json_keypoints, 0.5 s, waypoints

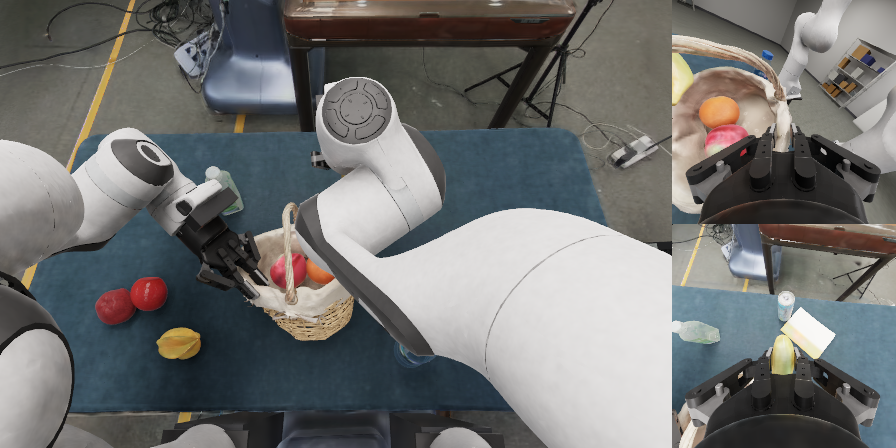R 519 -34 269, 42 0 -91, 9 -99 4, 30. L 304 136 205, -61 -65 -45, -79 42 45, 21. Camera 131 -24 854, 41 2 -91, 1 -100 -2
{"right": {"points": [469.2, -34.6, 378.0, 517.0, -9.3, 268.0, 521.6, -59.2, 270.0]}, "left": {"points": [377.3, 214.0, 259.0, 287.9, 144.5, 214.3, 320.3, 127.0, 195.7]}}

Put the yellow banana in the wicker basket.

{"right": {"points": [415.7, -7.4, 379.0, 464.3, 4.5, 269.4, 466.1, -15.9, 269.9]}, "left": {"points": [377.2, 213.2, 259.2, 296.2, 139.2, 209.6, 311.9, 130.7, 200.6]}}
